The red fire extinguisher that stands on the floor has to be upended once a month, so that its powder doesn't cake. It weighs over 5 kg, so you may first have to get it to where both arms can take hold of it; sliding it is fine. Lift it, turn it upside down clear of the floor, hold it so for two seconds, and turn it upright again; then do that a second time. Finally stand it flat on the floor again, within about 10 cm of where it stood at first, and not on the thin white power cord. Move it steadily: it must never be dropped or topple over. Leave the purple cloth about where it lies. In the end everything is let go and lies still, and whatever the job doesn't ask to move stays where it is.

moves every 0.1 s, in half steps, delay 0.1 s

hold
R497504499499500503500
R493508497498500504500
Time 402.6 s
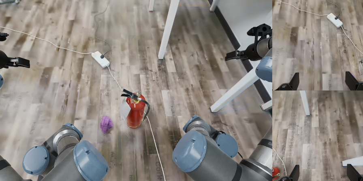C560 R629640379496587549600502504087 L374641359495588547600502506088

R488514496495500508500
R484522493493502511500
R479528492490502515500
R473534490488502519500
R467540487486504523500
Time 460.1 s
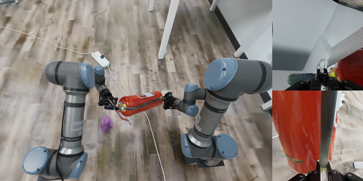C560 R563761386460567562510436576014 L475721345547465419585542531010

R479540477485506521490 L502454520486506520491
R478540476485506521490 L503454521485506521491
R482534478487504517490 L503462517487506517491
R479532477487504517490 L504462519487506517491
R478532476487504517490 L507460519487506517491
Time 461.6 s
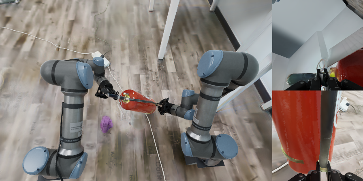C560 R553776377444565552531459585014 L479704354552464423570570514010

R471524475485502518490 L516468518487502517491
R471524475485500518490 L519468519485502518491
R467524473484500519490 L521466520484502519491
R465526472483500522490 L524464521484500519491
R464526471483500522490 L525462522483500522491
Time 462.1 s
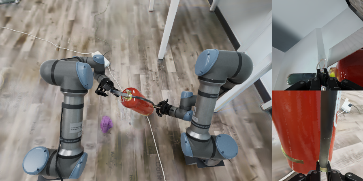C560 R549779375438562548536468588014 L482700357555463425563577508010

R462526472481498523490 L527464521483500522491
R459524471481496523490 L530464522483498522491
R460522473483496522490 L530466519485498521491
R461520474483496522490 L529468517485498521491
R464518475485496521490 L528472516486498520491
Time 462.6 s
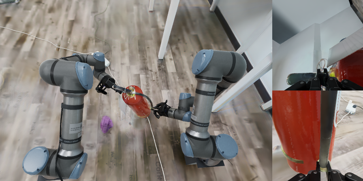C560 R543783372431559543538479590014 L487696360560464429554584502010

R468516477488496519490 L524476513489498516491
R469514479487496517490 L523478512489498516491
R471512480489494516490 L521480511490496515491
R473510482490494515490 L520482509492496514491
R475510482490494515490 L519482507493496511491
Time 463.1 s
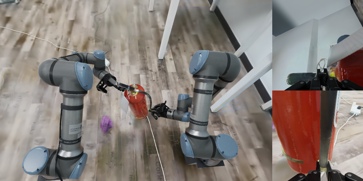C560 R539785370425554538538487592014 L491693362565466432546589499010

R476508484491494512490 L518484506493496511491
R479508485491496512490 L516486504493496511491
R479506485493496511490 L515486502494498509491
R482506485492496510490 L514488503494498509491
R483504487494496509490 L511488503495498508491
